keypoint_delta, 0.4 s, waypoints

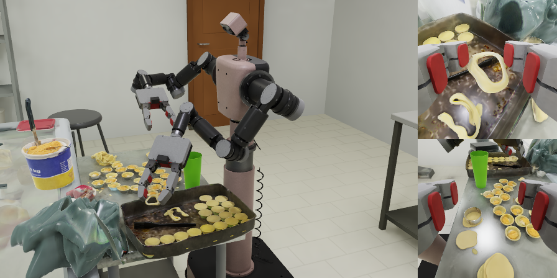R -218 643 1949, 32 41 -85, -94 3 -34, 105. L -205 743 1400, -28 60 -75, -93 4 37, 58. Base. Camera 845, 0 34 94, 100 0 0

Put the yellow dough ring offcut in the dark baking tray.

R500500500504500501495500498 L499507501502499498493501501 B500500501
